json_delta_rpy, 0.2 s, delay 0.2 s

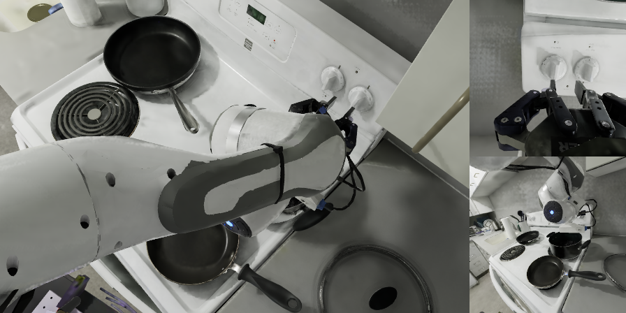R 717 -264 243, 95 -17 -26, 18 98 0, 36. Camera 260 -288 825, 40 23 -89, 49 -87 0

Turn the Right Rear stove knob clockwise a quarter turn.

{"arm": {"position": {"x": 1.8, "y": -1.9, "z": -1.3}, "rotation": {"roll": 0.0, "pitch": 0.2, "yaw": -0.2}, "grip": 0.42}}
